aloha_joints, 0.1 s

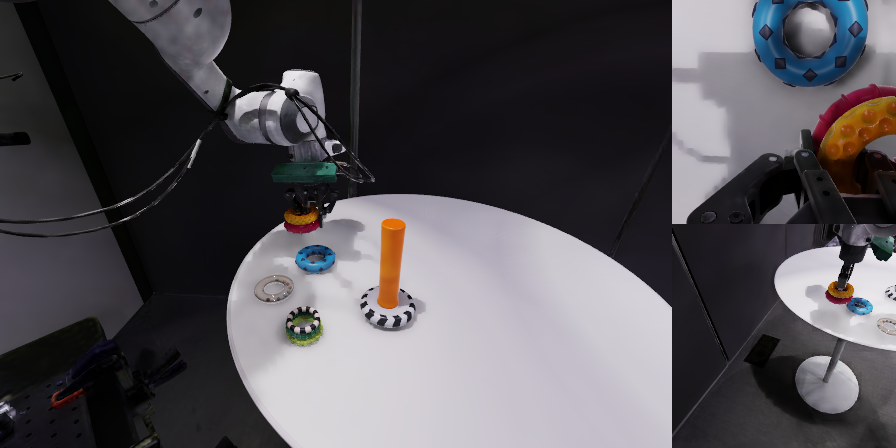R joints -9 37 21 -98 -19 133 -16, 672 102 70, 2 -3 -100, -61 79 -4, 29. Camera 252 -417 428, 60 64 -48, 72 -69 -2
[-0.158, 0.650, 0.362, -1.702, -0.329, 2.329, -0.287, 0.33]

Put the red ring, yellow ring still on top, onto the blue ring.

[-0.259, 0.569, 0.392, -1.816, -0.281, 2.340, -0.390, 0.00]
